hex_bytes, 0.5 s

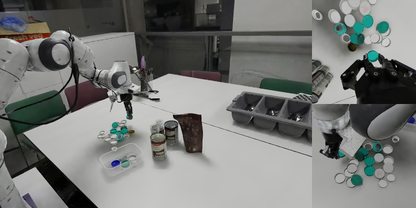R -207 558 1072, 2 100 1, -34 -1 94, 39. Camera 633, -3 42 91, 100 8 0

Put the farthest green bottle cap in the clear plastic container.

8047FA8067FA8047FEFFB
